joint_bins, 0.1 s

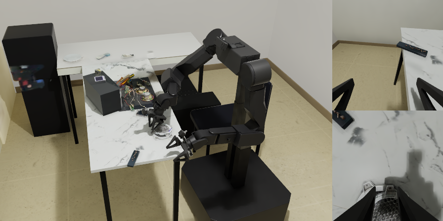R joints -45 16 73 -93 -42 -59 70, 469 -33 57, 43 8 -90, 17 -99 -1, 35. L joints -3 -4 2 104 6 -1 -32, 449 233 75, 94 0 -35, 1 -100 2, 99. Camera 905 1429 1213, -28 -78 -56, -94 34 0

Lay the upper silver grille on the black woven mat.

129 128 128 129 127 128 126 92 128 128 128 128 128 128 128 252
